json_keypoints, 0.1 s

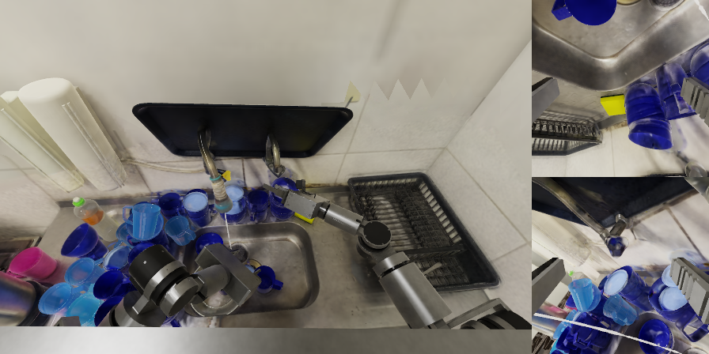R 500 -23 401, 56 82 -10, 55 -46 -70, 67. L 331 51 273, 51 -30 -81, 63 77 12, 78. Base. Camera 81 -2 923, 66 0 -75, 1 -100 0
{"right": {"points": [432.5, -121.9, 413.2, 476.3, -3.4, 431.5, 523.7, -43.4, 370.8]}, "left": {"points": [269.4, 87.2, 369.9, 361.6, 88.8, 278.9, 300.2, 13.8, 267.6]}, "base": [0.0, 0.0, 0.000]}

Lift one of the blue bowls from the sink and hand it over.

{"right": {"points": [432.5, -122.1, 413.1, 476.2, -3.7, 431.3, 523.4, -43.3, 370.8]}, "left": {"points": [269.7, 86.9, 369.9, 361.8, 88.5, 278.8, 300.2, 13.6, 267.6]}, "base": [1.5, -5.6, -0.020]}
